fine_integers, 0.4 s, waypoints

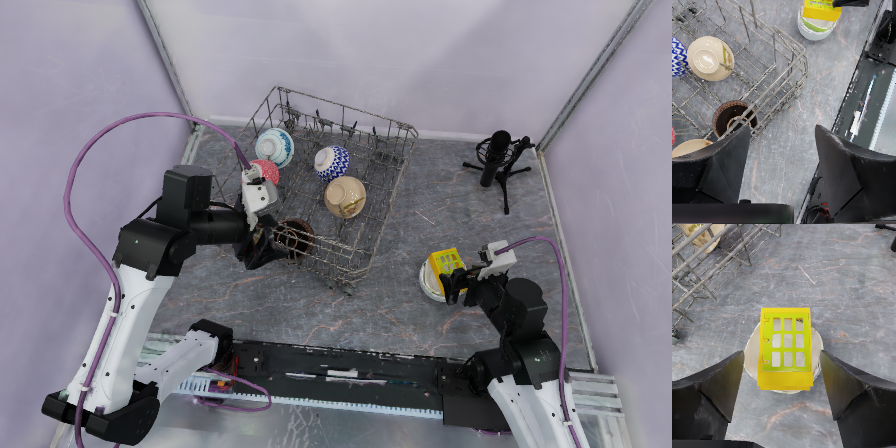R 204 -228 158, 87 35 -34, 35 -93 -5, 78. L 171 157 315, 38 -79 -48, -90 -43 0, 65. Camera -161 27 940, 51 4 -86, 9 -100 1
20359,-22771,15845,-23592,-3888,-16321,7789,17098,15744,31471,19604,-12361,11573,6509

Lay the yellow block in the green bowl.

20263,-22849,22072,-23609,-3944,-16408,7792,17098,15743,31471,19600,-12364,11579,6586
